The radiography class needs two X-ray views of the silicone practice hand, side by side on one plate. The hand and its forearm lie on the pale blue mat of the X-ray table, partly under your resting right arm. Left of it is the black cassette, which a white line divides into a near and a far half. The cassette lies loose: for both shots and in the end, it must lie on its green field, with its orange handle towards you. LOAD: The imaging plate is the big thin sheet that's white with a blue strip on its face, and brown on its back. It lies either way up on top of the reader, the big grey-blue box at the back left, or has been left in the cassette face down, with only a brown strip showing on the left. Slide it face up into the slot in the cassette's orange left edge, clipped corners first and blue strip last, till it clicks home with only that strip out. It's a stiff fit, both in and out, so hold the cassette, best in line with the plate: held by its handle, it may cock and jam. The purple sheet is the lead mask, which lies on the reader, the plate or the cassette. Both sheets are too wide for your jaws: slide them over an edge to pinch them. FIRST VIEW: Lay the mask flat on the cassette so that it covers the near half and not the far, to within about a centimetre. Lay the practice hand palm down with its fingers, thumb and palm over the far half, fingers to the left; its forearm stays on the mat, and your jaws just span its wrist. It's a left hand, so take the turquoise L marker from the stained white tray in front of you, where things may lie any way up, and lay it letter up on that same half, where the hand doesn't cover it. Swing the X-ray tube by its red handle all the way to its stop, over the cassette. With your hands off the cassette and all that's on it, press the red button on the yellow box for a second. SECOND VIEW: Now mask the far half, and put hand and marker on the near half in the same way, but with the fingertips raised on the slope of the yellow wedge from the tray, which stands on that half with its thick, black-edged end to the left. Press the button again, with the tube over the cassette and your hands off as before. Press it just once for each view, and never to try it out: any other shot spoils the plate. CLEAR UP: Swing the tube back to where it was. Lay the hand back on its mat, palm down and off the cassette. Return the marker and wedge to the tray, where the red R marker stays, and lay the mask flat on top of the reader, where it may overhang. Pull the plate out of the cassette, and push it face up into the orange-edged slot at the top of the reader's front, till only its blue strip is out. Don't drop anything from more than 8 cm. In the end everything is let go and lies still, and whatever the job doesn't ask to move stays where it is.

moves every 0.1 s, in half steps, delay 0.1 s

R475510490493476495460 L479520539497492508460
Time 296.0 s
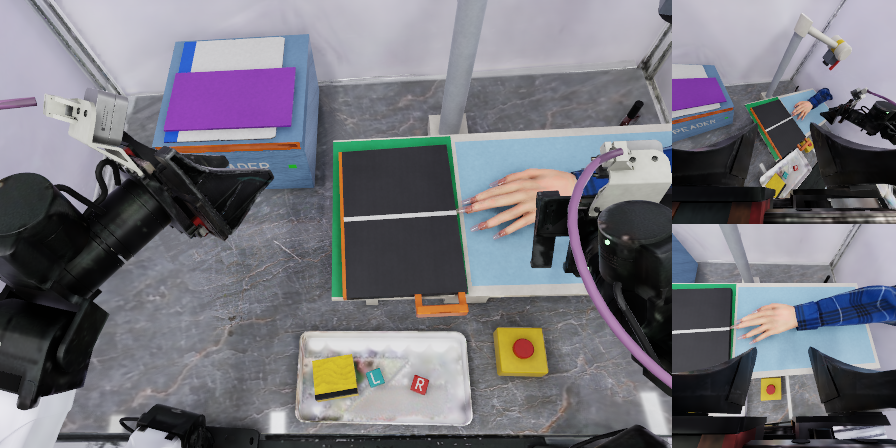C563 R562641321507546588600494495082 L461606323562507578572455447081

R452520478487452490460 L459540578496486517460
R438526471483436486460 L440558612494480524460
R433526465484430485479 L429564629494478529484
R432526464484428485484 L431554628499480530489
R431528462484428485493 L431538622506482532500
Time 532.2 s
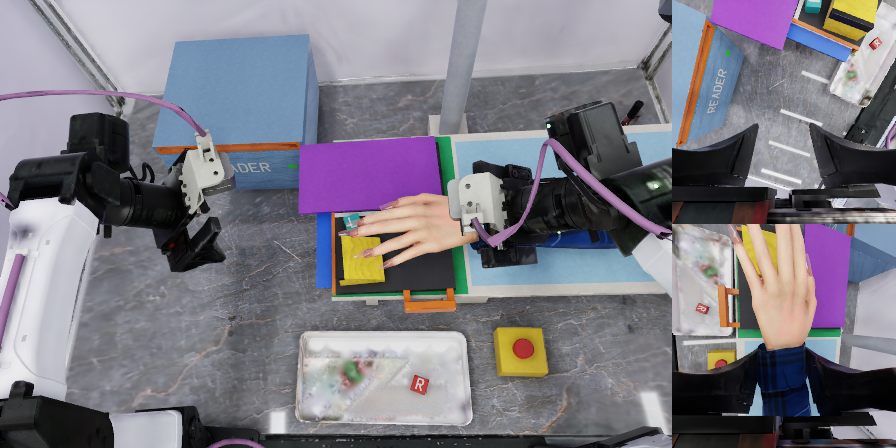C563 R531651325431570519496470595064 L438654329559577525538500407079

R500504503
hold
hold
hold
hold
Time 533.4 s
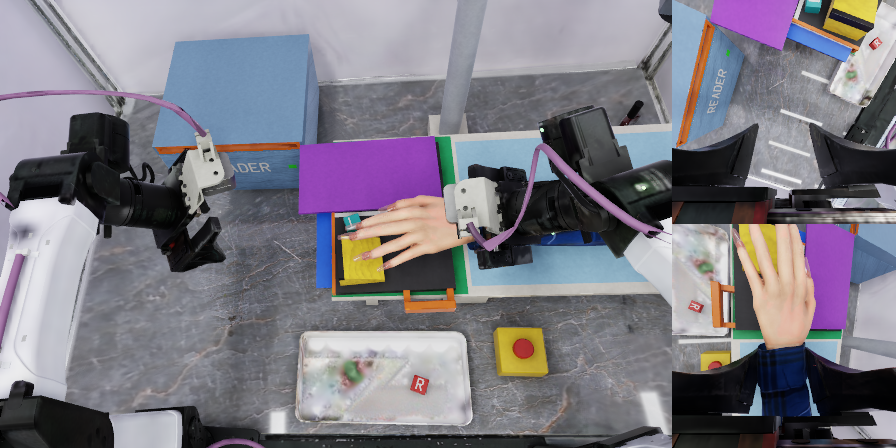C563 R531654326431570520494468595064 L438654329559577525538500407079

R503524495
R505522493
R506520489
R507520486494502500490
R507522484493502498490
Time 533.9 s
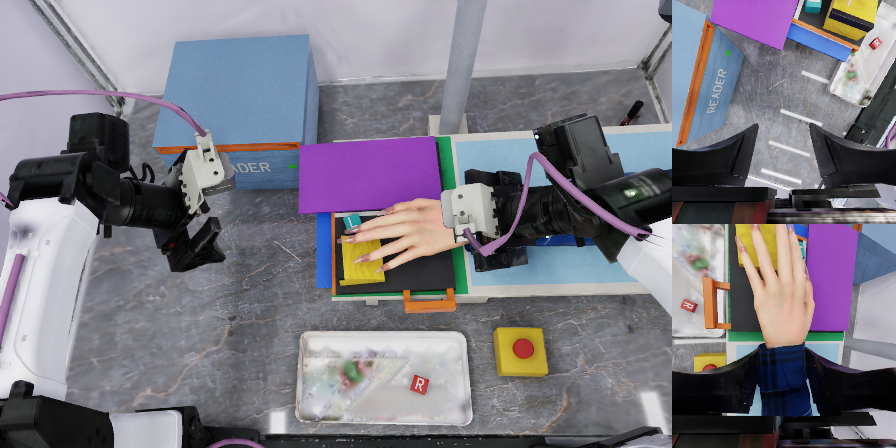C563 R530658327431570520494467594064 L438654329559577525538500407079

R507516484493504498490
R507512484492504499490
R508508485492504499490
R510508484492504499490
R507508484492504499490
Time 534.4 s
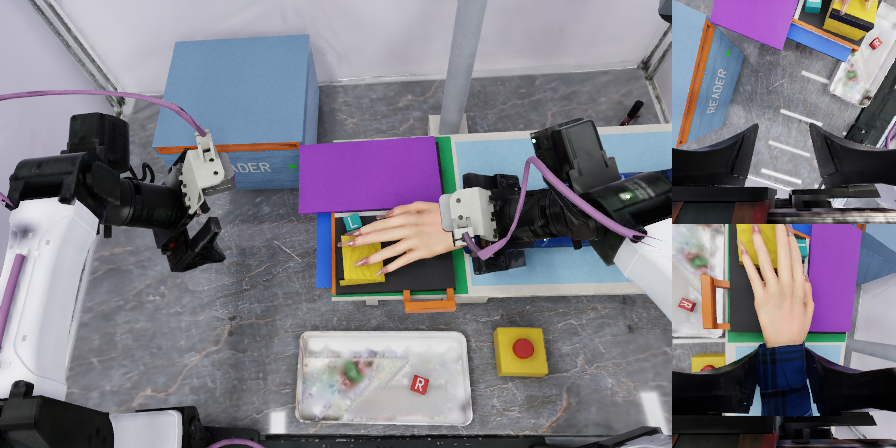C563 R530659327431570520493466594064 L438654329559577525538500407079

R508508482492504499490
R508508485492504499490
R508508485492504499490
R508508485492504499490
R508508485492504499490
R508508485492504499490
R507508486490504498490
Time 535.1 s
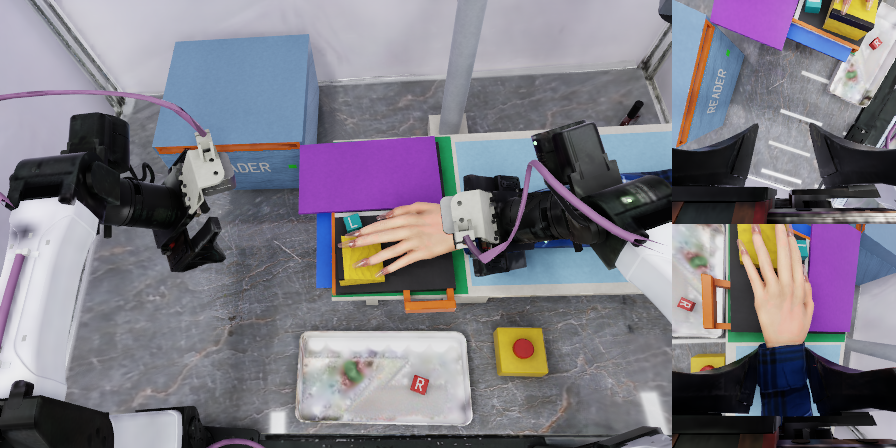C563 R530659326431569521493465593064 L438654329559577525538500407079

R506506489490504498490
R506506489490504498490
R505506490492504499490
R503506492492504499490
R503504492492504499490
R503504492492504499490
R503504492493504498490
R503504492493504498490
R505504493493504498490
R503504495494502500490
R502504496
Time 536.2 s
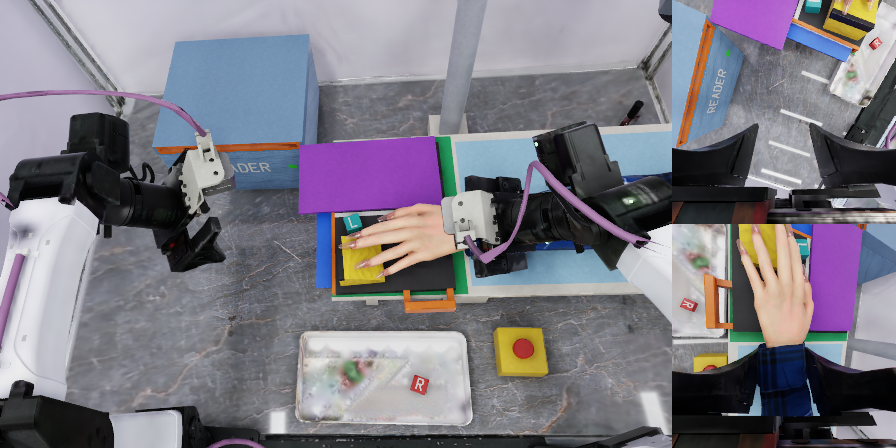C563 R531659326431570520494467594064 L438654329559577525538500407079

R502504499
R502504499
R500504506499500498518
R497504515497500500518
R497504515499500498515
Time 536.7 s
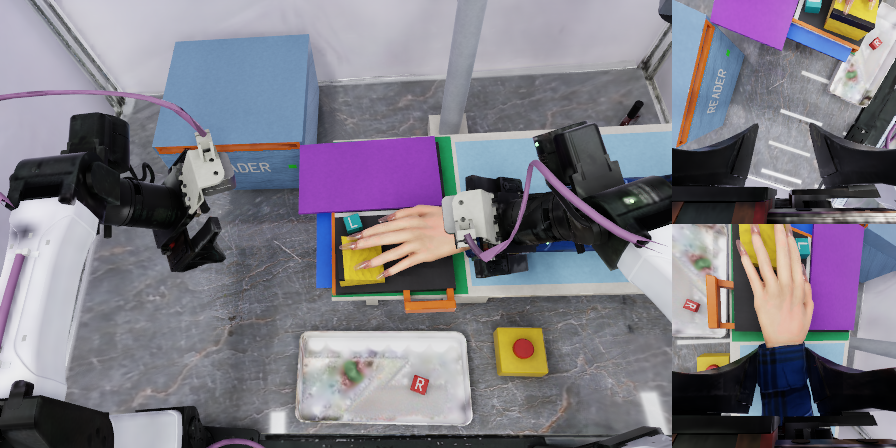C563 R531659325431570519496471596079 L438654329559577525538500407079

R494502524507496499500
R491504521510492499500
R492504518510492499500
R494484511509490498500
R494464502509490498500
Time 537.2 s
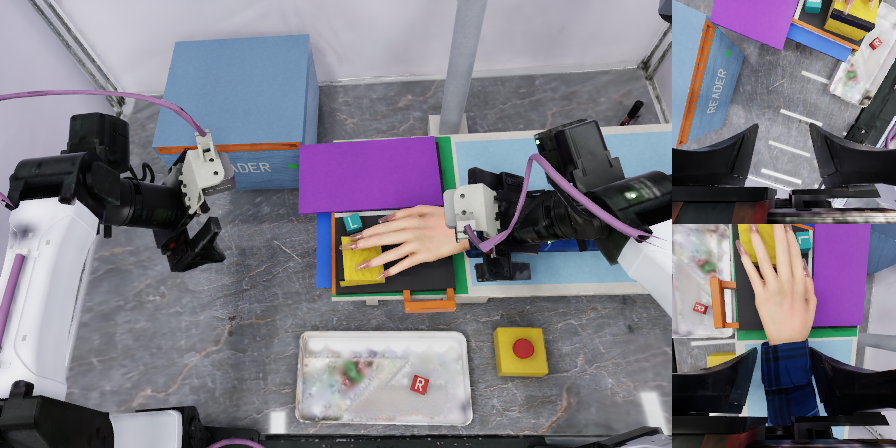C563 R532659324432571518499475597080 L438654329559577525538500407079

R494440500509490498500
R493422504516490500500
R485416513521488503500
R480418523528488505500
R483432533533490511500
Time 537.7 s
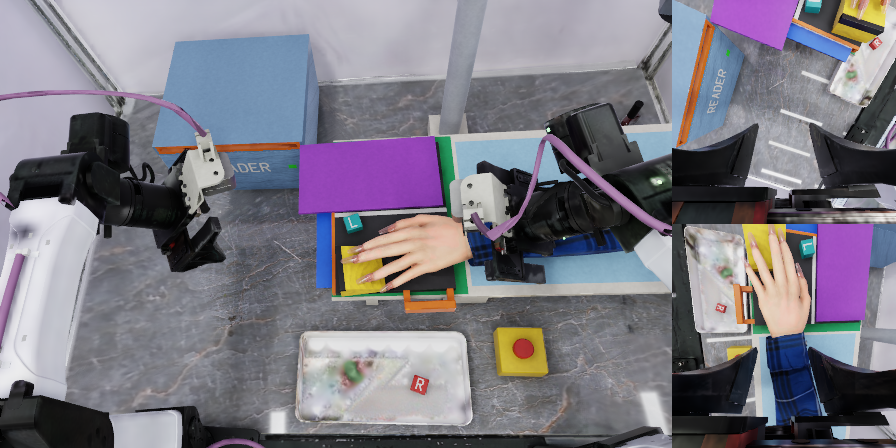C563 R534650319434574514501482598080 L438654329559577525538500407079

R487444543537494516500
R508442546542506524500
R526432549548518535500
R537426550552524542500
R538416557556526544500
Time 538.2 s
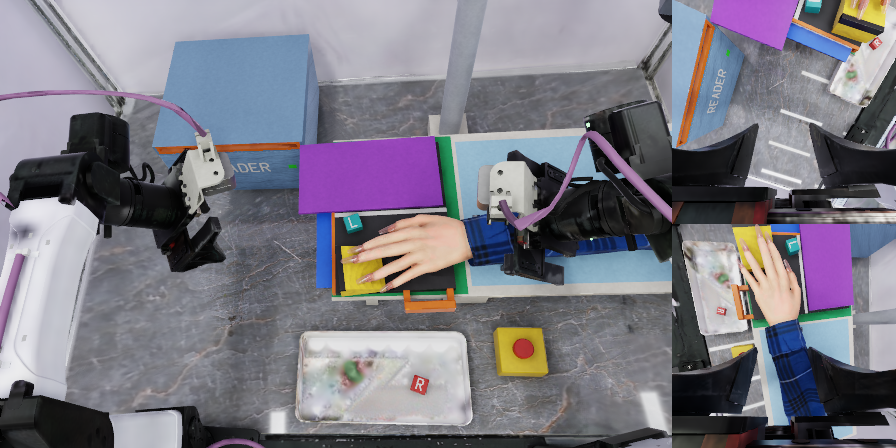C563 R543644319431566531523479595080 L438654329559577525538500407079

R539410570559526544500
R544410578558524543500
R556408587555524540500
R565402591557524538500
R579400595556524534500
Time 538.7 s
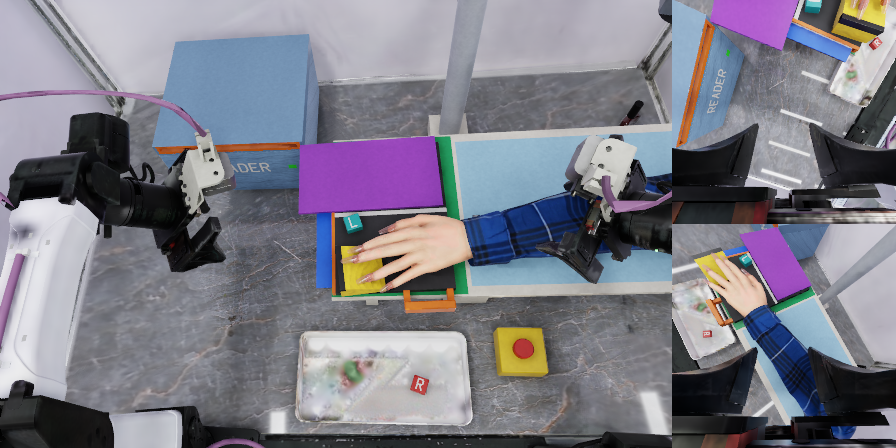C563 R559637326433545559557481580080 L438654329559577525538500407079

R592400595554524532500
R607400590553522528500
R615406588551520522500
R623416585545518519500
R626420579541516515500
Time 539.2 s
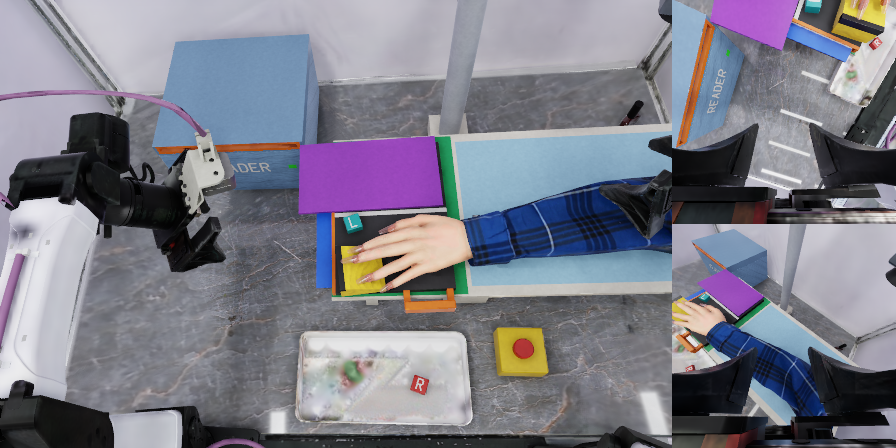C563 R580629336444525579580492559080 L438655329559577525538500407079

R627412581543514510500
R628400582544512505500
R614388599545508501500
R604386611544506496500
R580398618543500492500
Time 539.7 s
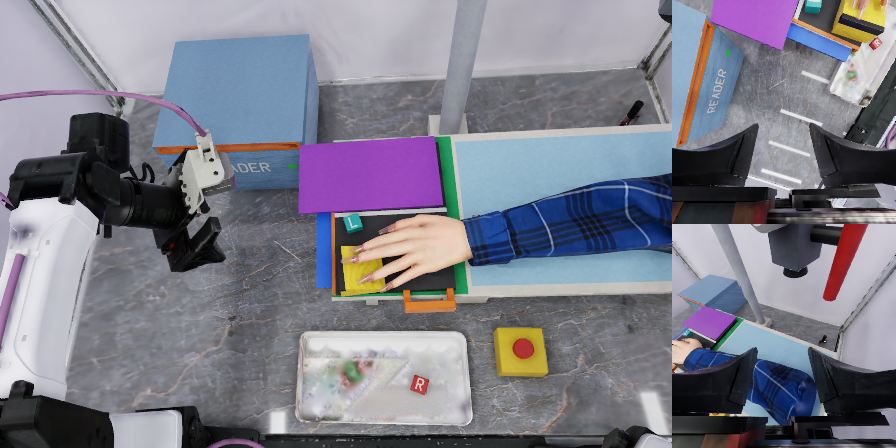C563 R605623349455512589589512544080 L438655329559577525538500407079

R568412616539498487500
R542426583538496480500
R522436553538496473500
R504442526536496469500
R500442521537496466500
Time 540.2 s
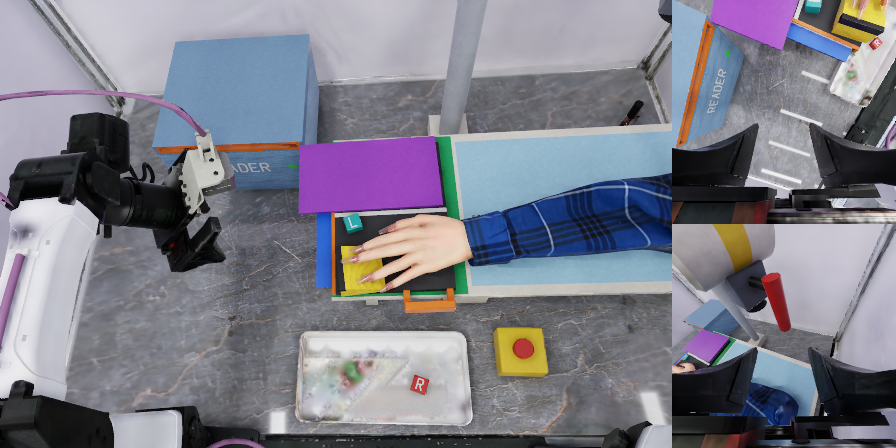C563 R614619361456507590589520542080 L438655329559577525538500407079

R498446520535496464500
R498446520537496463500
R503448519535496464500
R503454516532496467500
R503464513526498472500
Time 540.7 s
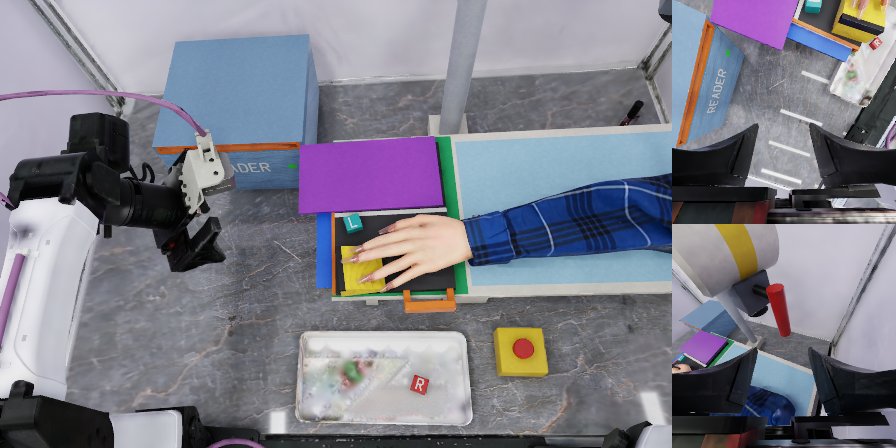C563 R614615362456503590589512543080 L438655329559577525538500407079

R503476510521498479500
R504486507514498485500
R502492506509500492500
R503498503
hold
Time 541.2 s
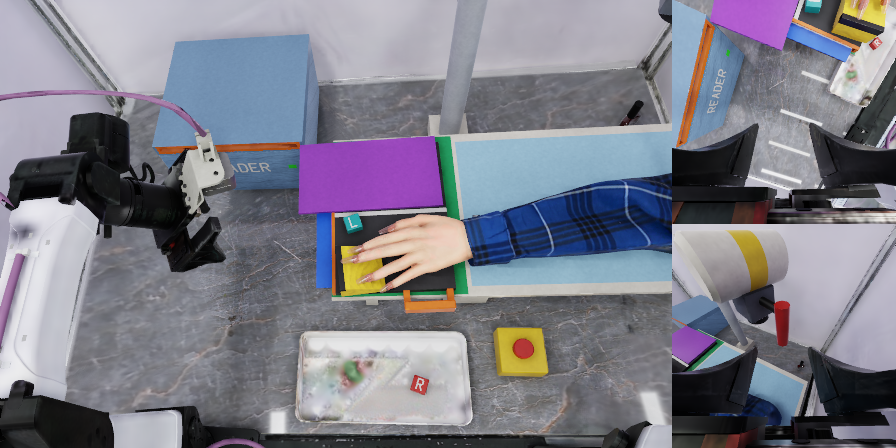C563 R614611364455499589589499545080 L438655329559577525538500407079

R500504500
R500508500
R500508500
R500508500
R500508500
R500506500
R499506498
R499506498
R499506498
R500506500
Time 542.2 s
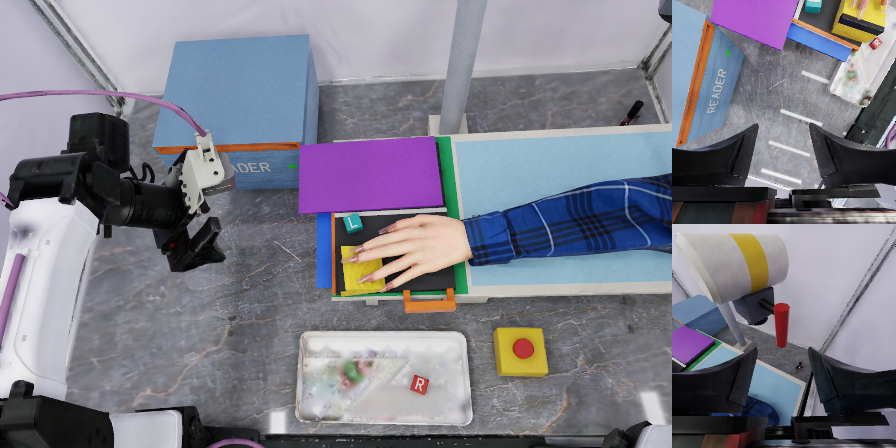C563 R615611364455499589589498545080 L438655329559577525538500407079

R499506498
R473522462492498488500
R447540427485496473500
R412544407484488463500
R387520402492480454500
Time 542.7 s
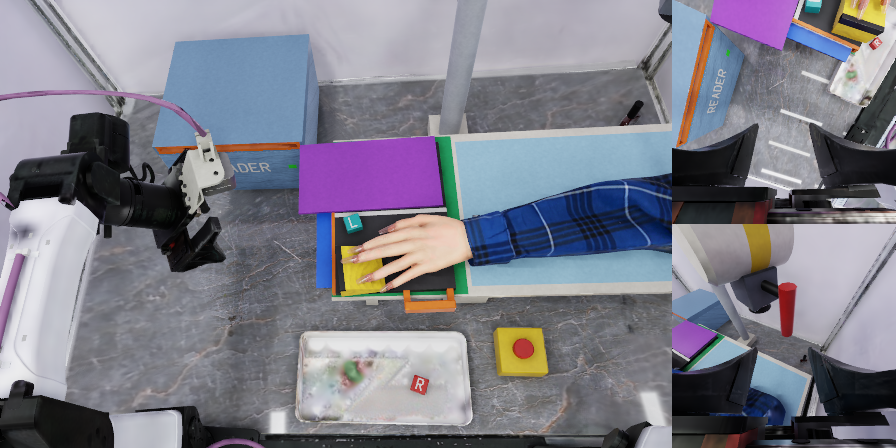C563 R610619358454508588589500546080 L438655329559577525538500407079

R370516419499470453500
R370534435498464457500
R376554448492460460500
R383560453490460461500
R391554446490458458500
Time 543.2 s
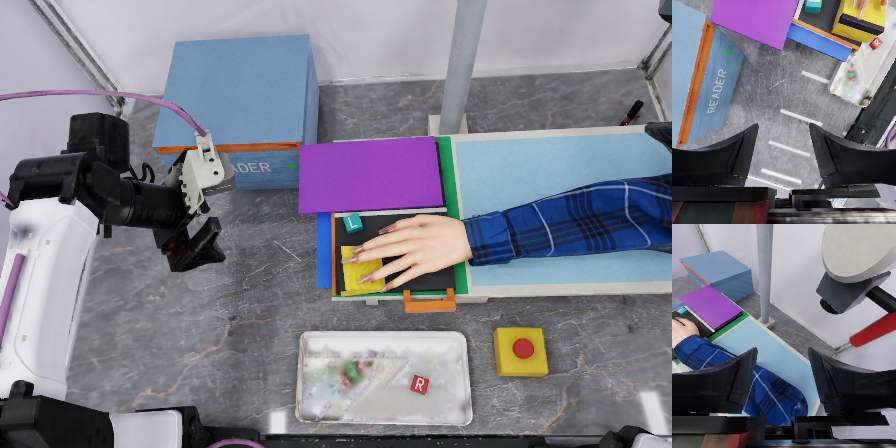C563 R584623347438523575573483566080 L438655329559577525538500407079

R395542440493458456500
R404528432496458456500
R410516429501458455500
R413510427502458456500
R412510425502458456500
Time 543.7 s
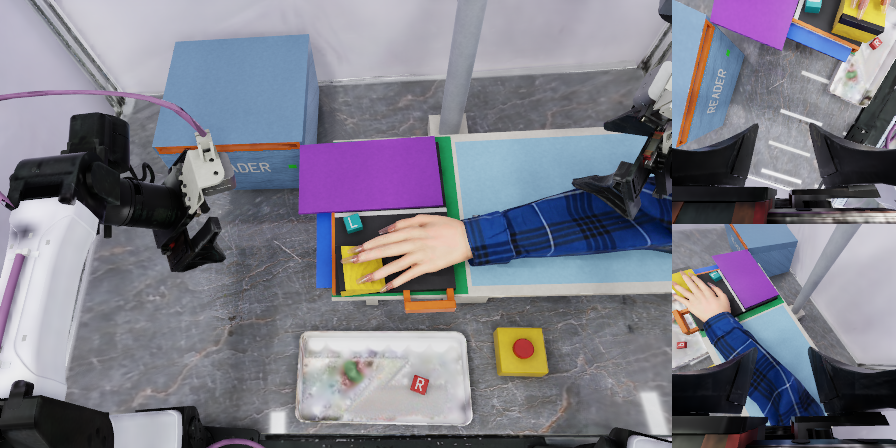C563 R563633338427543553547477585080 L438655329559577525538500407079

R411514427505456456500
R410518429506456458500
R413526432507456459500
R414534437509456461500
R421544441507456465500
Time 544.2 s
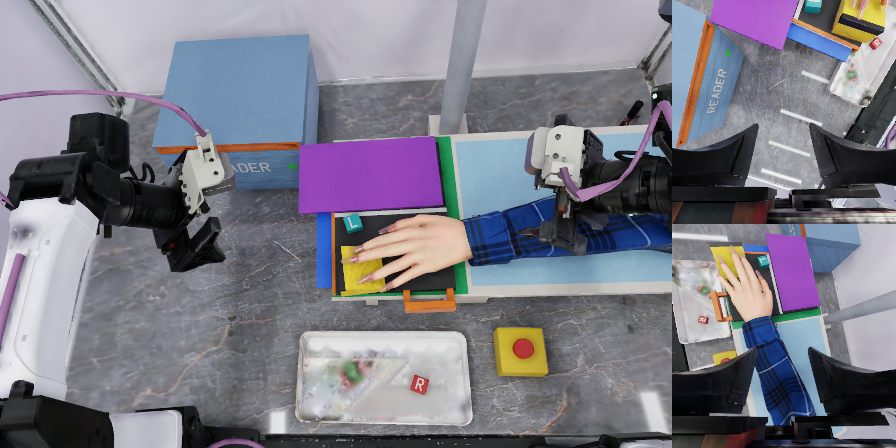C563 R541640326426561529513471595080 L438655329559577525538500407079

R428554446504456468500
R462538464502472477500
R487522485503484485500
R506510498502494493500
R510504499503498495500
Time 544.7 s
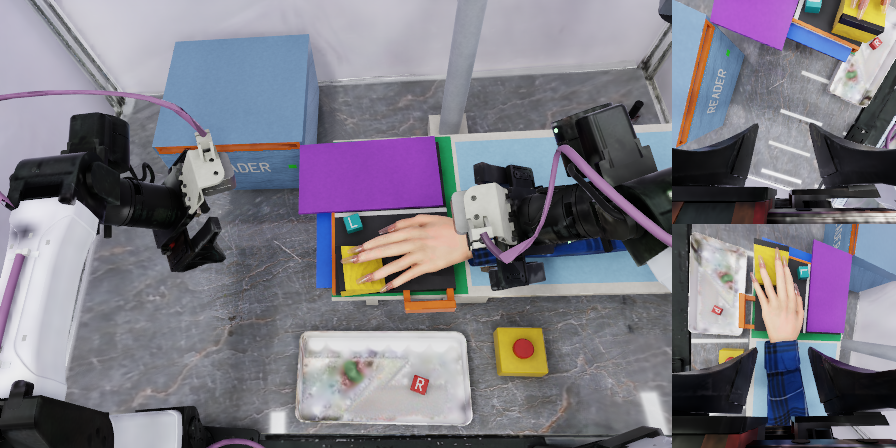C563 R531646319430570516491470595080 L438655329559577525538500407079

R507502499
R507502499
R506500498
R505500496
R504500499
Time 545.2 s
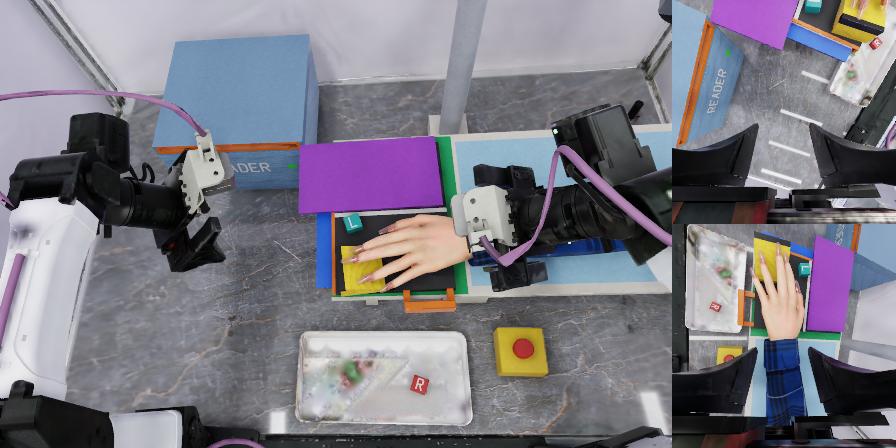C563 R531646319431571515490469595080 L438655329559577525538500407079

hold
hold
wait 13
R498510507501498502500
R495522515504498502500
R494534521
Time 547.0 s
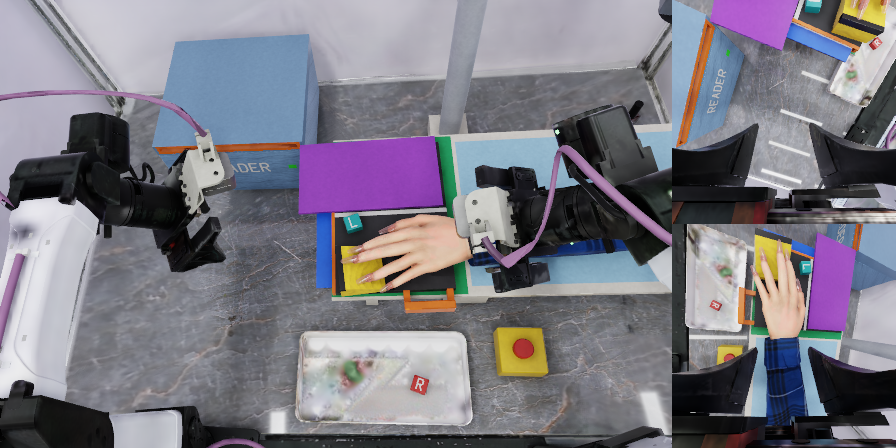C563 R532648318431571515490470595080 L438655329559577525538500407079

R491536526505498503500
R491520526508498503500
R491518529508498503500
R489518528508498503500
R491524526505498503500
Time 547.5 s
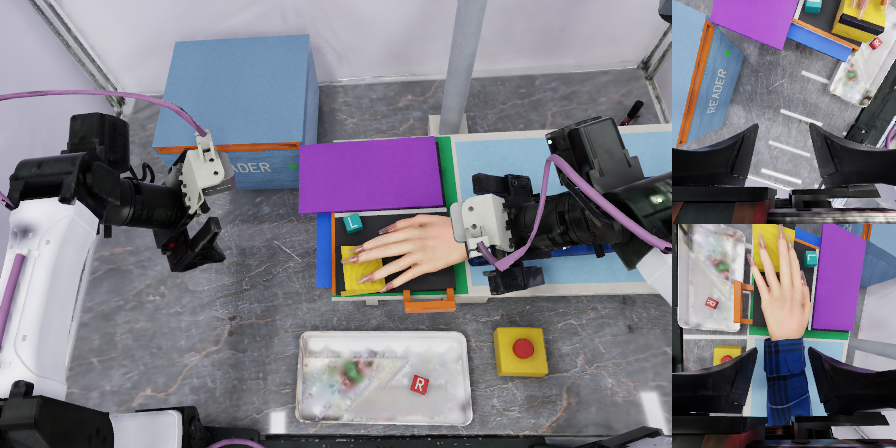C563 R532653320431571516490470595080 L438655329559577525538500407079

R493526522
R491522521
R492522518501498502500
R492522518
R492522518
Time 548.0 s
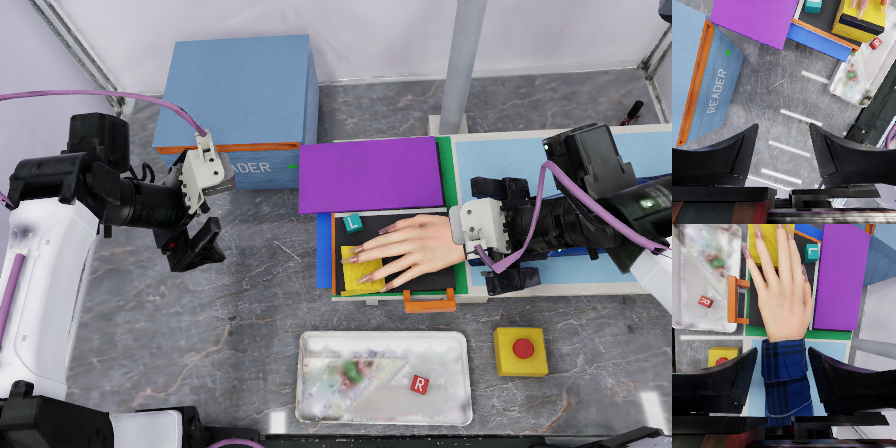C563 R532657321431571516490469595080 L438655329559577525538500407079

R492520515
R492514515
R493510514
R493508514
R493508514
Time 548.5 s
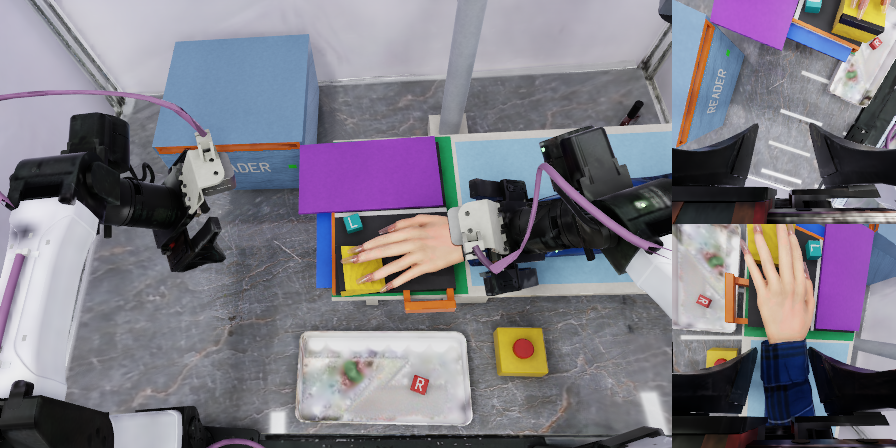C563 R532658321431571516490469595080 L438655329559577525538500407079

R492508512
R494508511
R495504507
R494500502
R497498500
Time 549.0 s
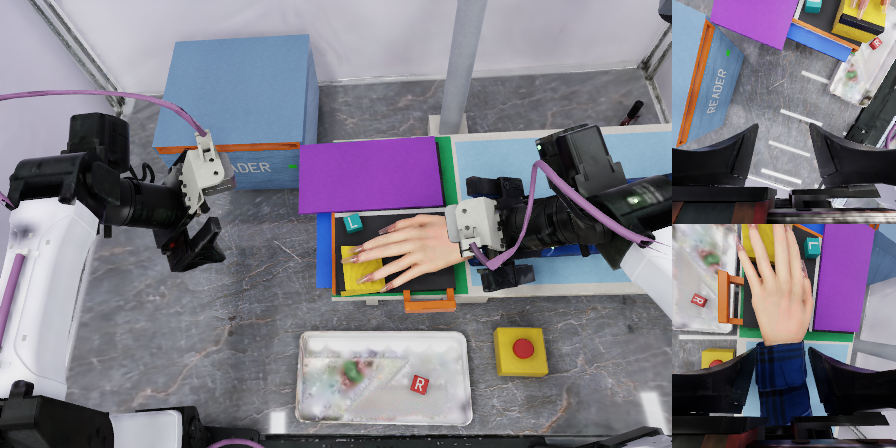C563 R532659323431571516490469594080 L438655329559577525538500407079

R497498497
R497498497
hold
hold
R499500498497500500469
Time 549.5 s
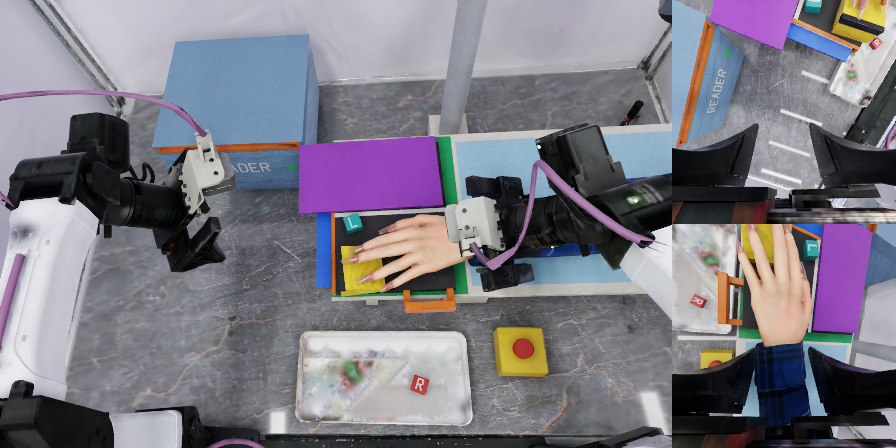C563 R531659323431570516490468594080 L438655329559577525538500407079

R500500497497500500469
R500500500498500501477
R500498500500500500486
R500498500500500500486
R500500500500500500486
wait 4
R500500503
R500500506499502498490
R499500508
R499500511500504500490
R499500514
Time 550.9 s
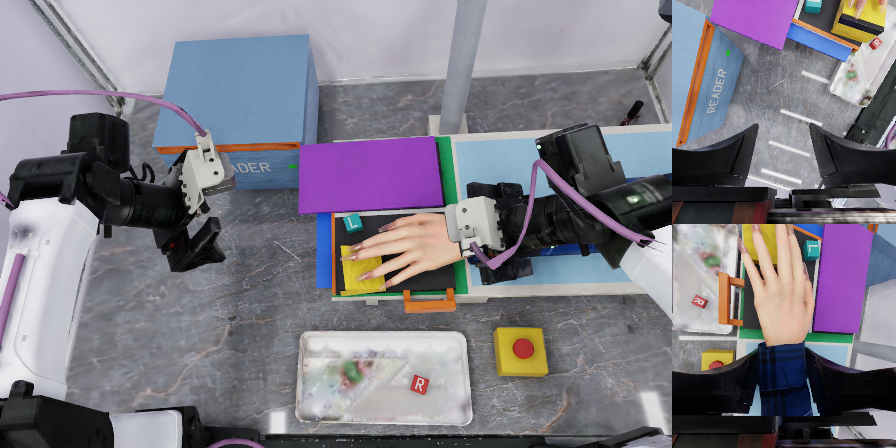C563 R531659323431571515490469595065 L438655329559577525538500407079

R500500516500506500490
R500500516
R500500516
R499500514
R499500514
R500500513
R501500510
R501502507
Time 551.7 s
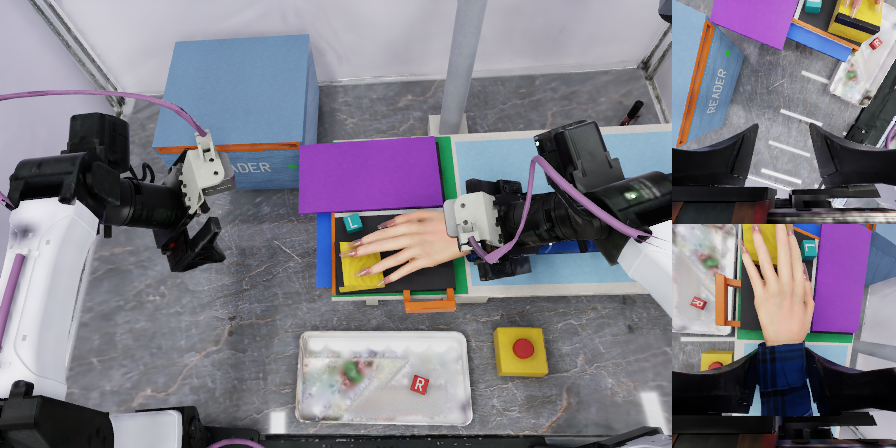C563 R531659324431570516491470595065 L438655329559577525538500407079

R501502507
R502500506
R503502503
R503502503
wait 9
R503500503
R502500506
R502500506
R502500506
R501500504
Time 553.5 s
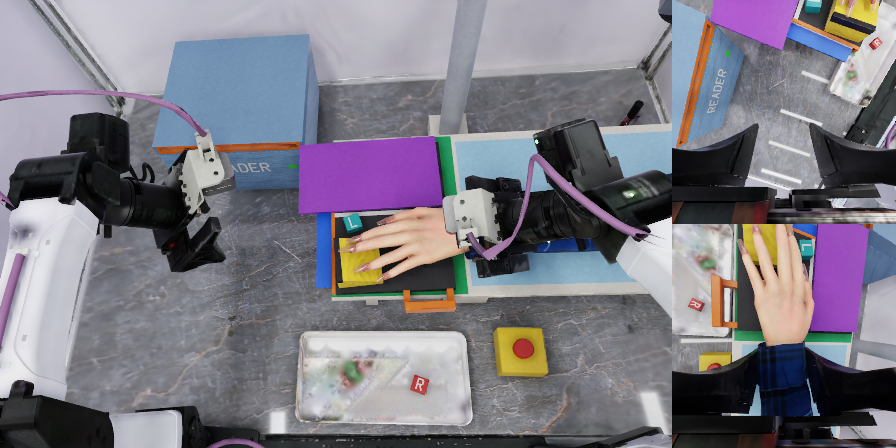C563 R531659325430570517493470595065 L438655329559577525538500407079

R501500504
R501500504
R501500504
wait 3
R501500502502500499517
R501500502502500499517
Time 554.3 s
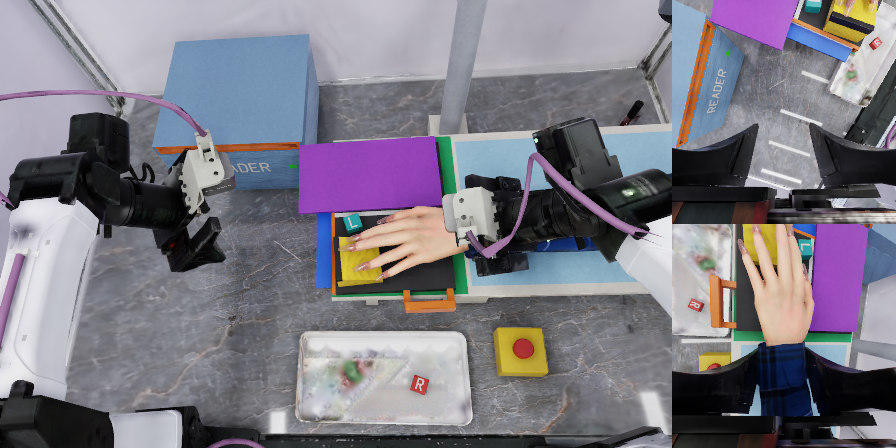C563 R531659325431570517493470595065 L438655329559577525538500407079

R501500502502500499515
R497494497
R495488494501498504500
R493488492501498507500
R493488492500498506500
R493488492500498506500
R495488491500498506500
R492490491
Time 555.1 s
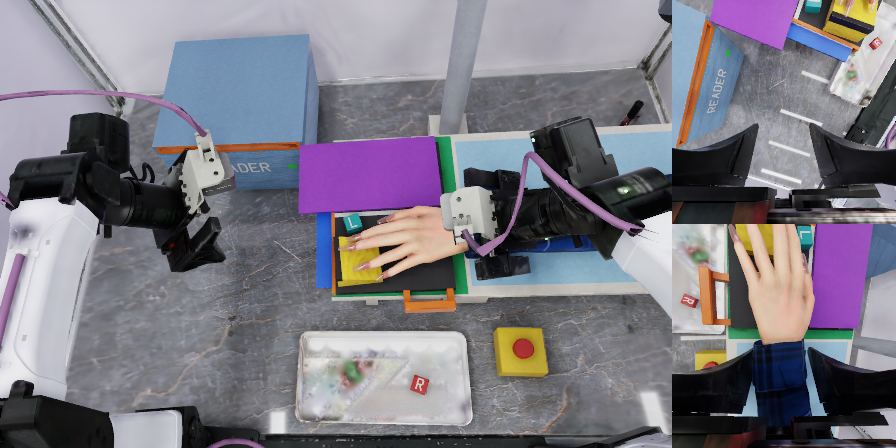C563 R531661327433572518493470595079 L438655329559577525538500407079

R492490491
R493496492
R495500494
R496504495
R499504496
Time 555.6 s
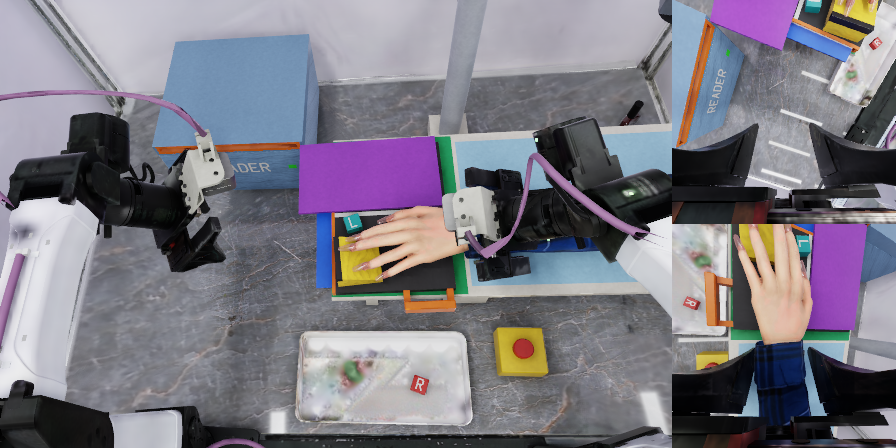C563 R531659326431570518493469595079 L438655329559577525538500407079

R499504496
R499504496
R499504496
R499504496
R500504497
R500504497
R500504497
R500504497
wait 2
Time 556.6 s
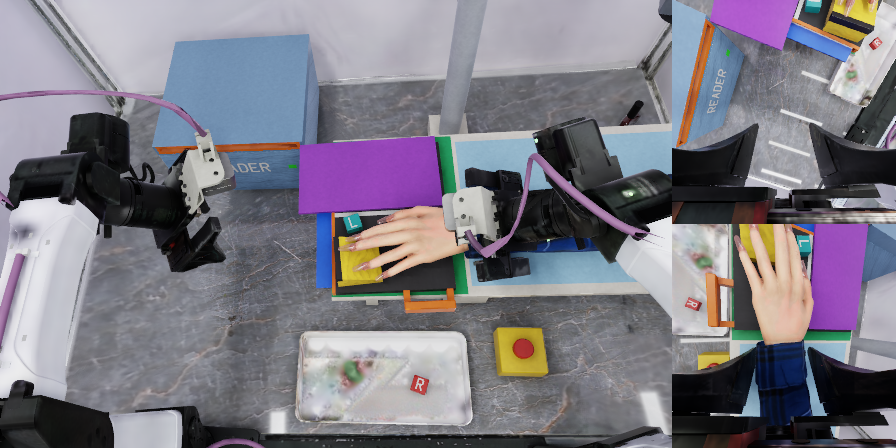C563 R531660326431571518494470595079 L438655329559577525538500407079

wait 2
R502480487499500498500
R503462476495500497500
R504440470
R503420473
R503418479500500500500
R503428479
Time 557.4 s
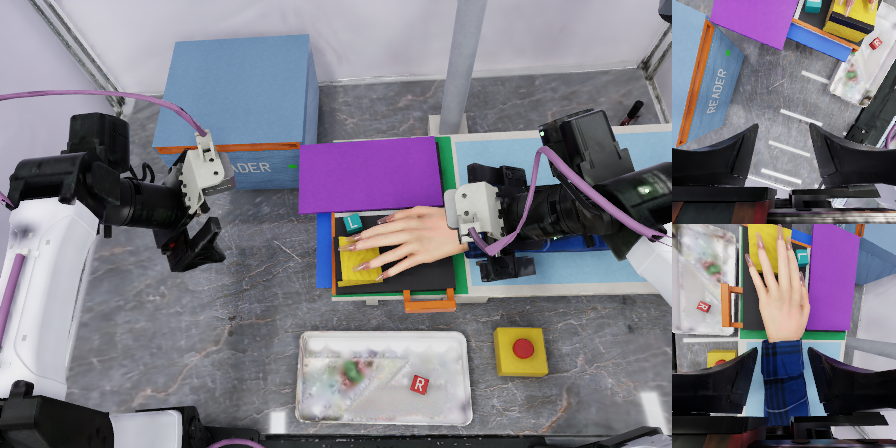C563 R531649323431570518493469595079 L438655329559577525538500407079

R516442488498508507500
R528446502499516514500
R561440522500530524500
R586428539502540533500
R604422556504546539500
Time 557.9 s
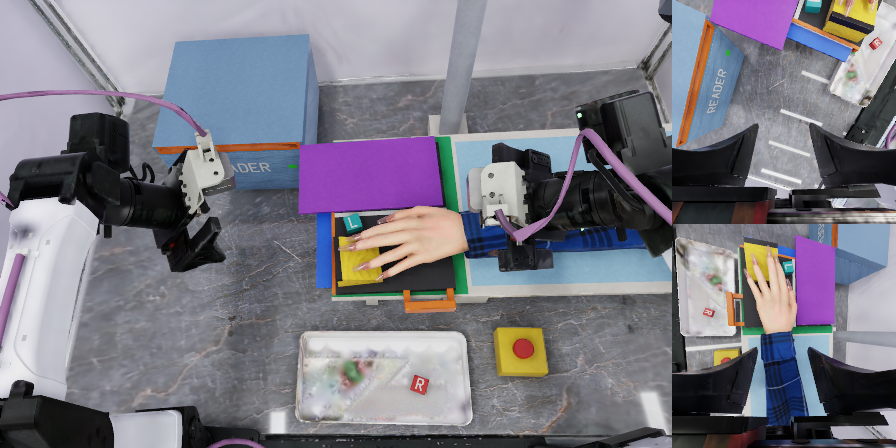C563 R538641324428564527508469595079 L438655329559577525538500407079

R606418565508546540500
R601420572514544541500
R599422576518542540500
R598426574521540540500
R600430570521540540500
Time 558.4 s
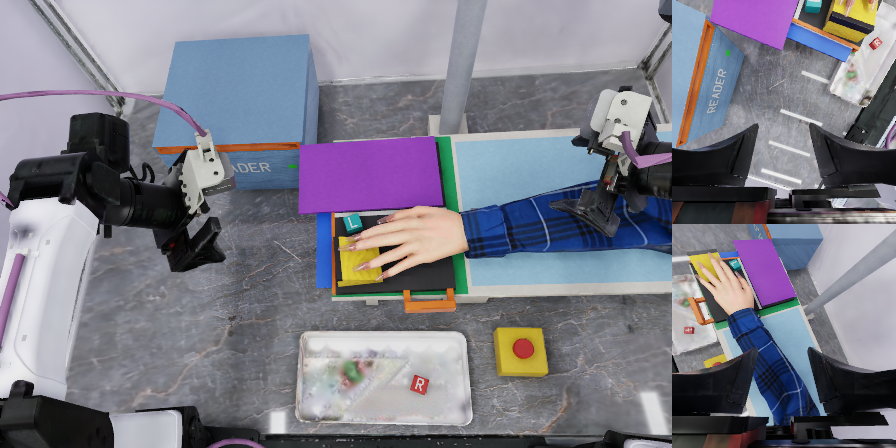C563 R561630336428545553545471585079 L438655329559577525538500407079

R602438563518542540500
R606446556515542539500
R617442550514542538500
R626436545516544537500
R634434546516542534500
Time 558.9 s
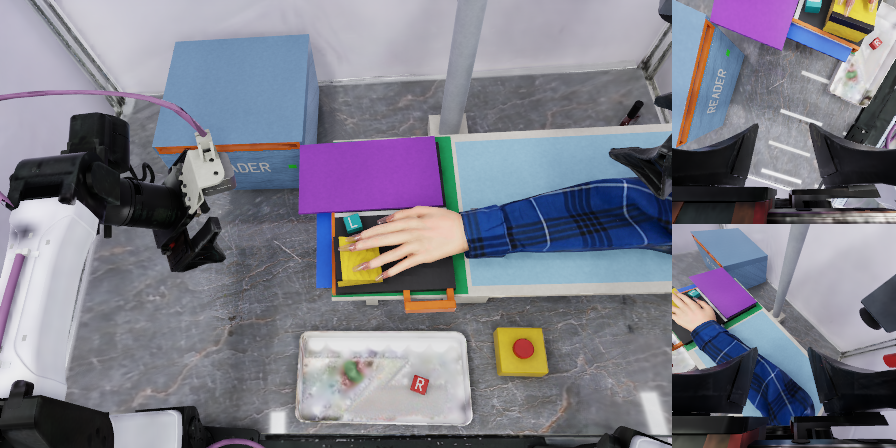C563 R582621345440524576573478565079 L438655329559577525538500407079

R638444550513540534500
R635452566512532535500
R634458583510526536500
R616462595513516534500
R600462598516510531500
